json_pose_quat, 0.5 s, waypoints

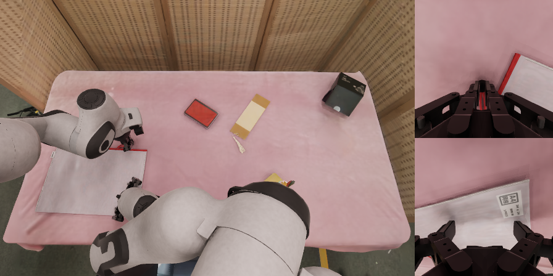R 319 267 17, 17 48 -86, -95 32 -1, 85. L 527 279 22, 1 0 -100, -93 -37 -1, 8. Camera 237 -19 870, 35 0 -94, 4 -100 2
{"right": {"position": [0.319, 0.267, 0.017], "rotation": [0.218, -0.562, 0.784, 0.149], "gripper": 0.085}, "left": {"position": [0.527, 0.279, 0.022], "rotation": [0.003, -0.827, 0.562, -0.002], "gripper": 0.008}}

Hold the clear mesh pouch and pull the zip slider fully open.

{"right": {"position": [0.314, 0.263, 0.010], "rotation": [0.210, -0.562, 0.786, 0.149]}, "left": {"position": [0.525, 0.383, 0.026], "rotation": [-0.001, -0.825, 0.565, -0.001], "gripper": 0.000}}
